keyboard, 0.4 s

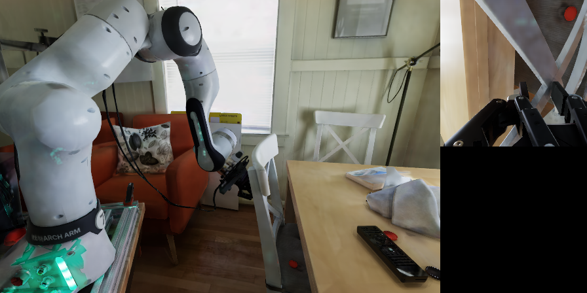R 174 460 773, 77 61 -16, -60 79 9, 33. Camera 419, 0 31 95, 100 1 0

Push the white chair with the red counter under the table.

> d4 r1 s1 l1 x1
